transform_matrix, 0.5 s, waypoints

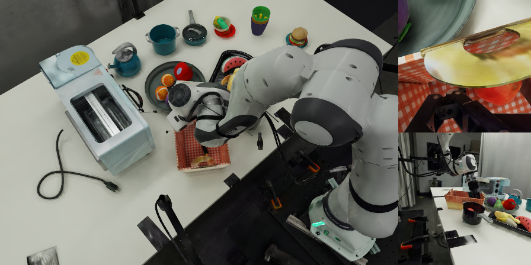R 543 96 30, 9 -33 -94, -78 -61 14, 69. Camera 113 469 1059, 35 -29 -89, -65 -76 -1
matrix: 0.618 -0.781 0.091 0.543 -0.722 -0.610 -0.326 0.096 0.310 0.135 -0.941 0.030; gripper: 0.069

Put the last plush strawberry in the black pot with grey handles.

matrix: 0.620 -0.780 0.085 0.541 -0.722 -0.609 -0.328 0.095 0.308 0.142 -0.941 0.032; gripper: 0.025
